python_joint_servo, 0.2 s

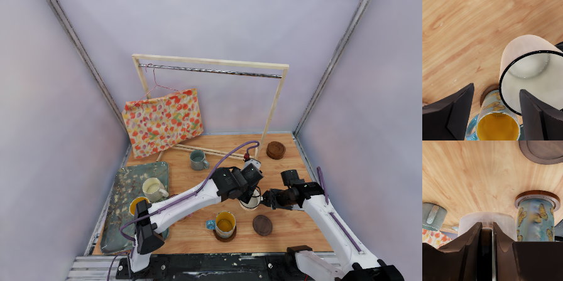R joints 5 66 50 -60 -13 102, 221 -213 139, 22 25 -94, -97 11 -20, 15. L joints -64 116 117 -60 -18 -23, 240 -104 211, 49 -31 -81, -57 -82 -3, 56. Camera -55 1 873, 66 1 -75, -1 -100 -3
right.servo_j([0.090, 1.151, 0.877, -1.042, -0.224, 1.774])
right.gripper.move(0.015)
left.servo_j([-1.123, 2.027, 2.047, -1.050, -0.316, -0.407])
left.gripper.move(0.056)

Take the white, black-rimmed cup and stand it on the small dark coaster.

right.servo_j([0.061, 1.149, 0.866, -1.051, -0.241, 1.738])
right.gripper.move(0.000)
left.servo_j([-1.086, 1.919, 1.993, -1.097, -0.280, -0.351])
